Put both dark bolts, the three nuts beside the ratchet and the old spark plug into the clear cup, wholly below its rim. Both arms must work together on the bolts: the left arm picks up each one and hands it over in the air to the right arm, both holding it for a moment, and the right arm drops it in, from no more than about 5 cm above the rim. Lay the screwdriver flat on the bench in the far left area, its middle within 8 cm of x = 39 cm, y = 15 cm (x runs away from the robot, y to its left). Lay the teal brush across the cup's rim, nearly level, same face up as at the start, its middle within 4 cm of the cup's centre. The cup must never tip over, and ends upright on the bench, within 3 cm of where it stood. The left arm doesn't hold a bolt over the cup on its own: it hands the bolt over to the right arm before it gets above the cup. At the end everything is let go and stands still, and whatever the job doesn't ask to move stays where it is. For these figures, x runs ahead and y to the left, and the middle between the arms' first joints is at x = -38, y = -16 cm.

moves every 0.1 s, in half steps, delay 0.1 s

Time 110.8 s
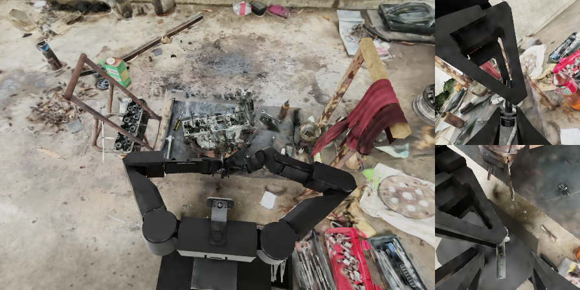C557 R536761382458591507580534549048e625715344 L534761384600509498492567426016e411735381

R498496498
R500496500
hold
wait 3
R500500500500500500460
R500500500500500500460
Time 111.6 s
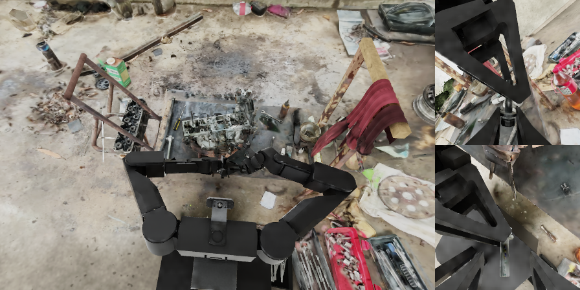C557 R536761381458590507580533551040e625715344 L534761384600509498492567426016e411735381

R500500500500500500467
R500500500500500500488
R502500502500500500494
R502500502500500500494
R502500502500502500494
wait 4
L498500500500500500518
L498500500500500500518
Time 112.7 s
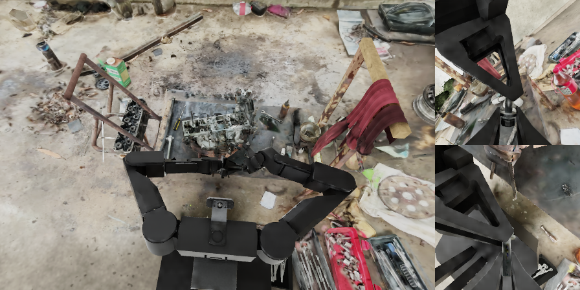C557 R536761381458590507579533551008e625715344 L534761384600508498493567426016e411735381

L498500500500500500516
hold
hold
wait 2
R528488503 L492498499
R555474507500502500494 L482496500
